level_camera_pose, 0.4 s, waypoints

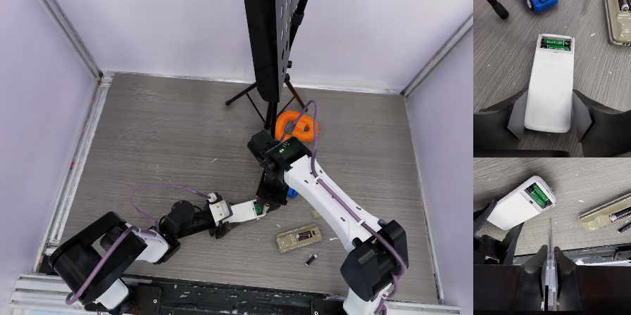R 85 777 191, -3 100 -4, 94 1 -33, 10. L -3 864 188, 89 30 33, 35 -1 -94, 56. Camera 892, 1 92 40, 100 -1 0
R521694298497600496594501467010 L499716297589530533535499406056

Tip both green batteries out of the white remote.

R519699298498600493594499466000 L499719296589533532534499406016
